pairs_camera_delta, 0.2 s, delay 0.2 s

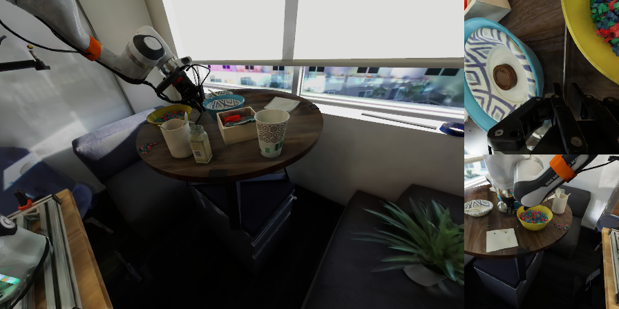R -133 -201 733, 57 74 36, -78 34 53, 20. Camera 301, -11 -79 -60

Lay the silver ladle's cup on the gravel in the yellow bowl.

position x=-1 y=-1 z=+0 rotation rx=-0.4 ry=-0.3 rz=-0.1 grip=-1
